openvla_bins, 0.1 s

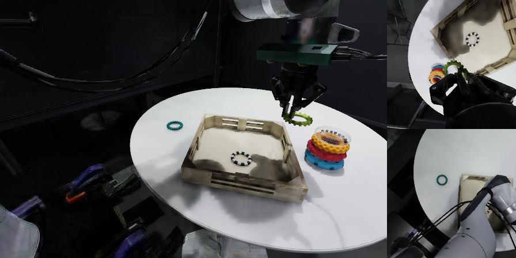R 253 -43 486, 3 87 50, -67 -35 65, 14. Camera 361, 0 -85 -52

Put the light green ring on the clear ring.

135 128 127 129 128 128 0
